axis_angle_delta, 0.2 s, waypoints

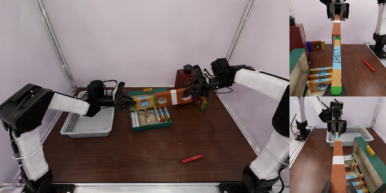R 338 -182 277, 0 96 -27, 100 0 0, 21. L 335 63 206, 1 -100 -6, -100 -1 1, 12. Camera -176 10 659, 77 0 -63, 0 -100 0

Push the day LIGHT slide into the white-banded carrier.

right position: 0.1 0.0 -0.1; rotation: 0.52 -0.24 0.82 0.4; gripper: 0.0
left position: -0.1 -1.3 0.3; rotation: -0.10 0.82 0.57 0.1; gripper: 0.0
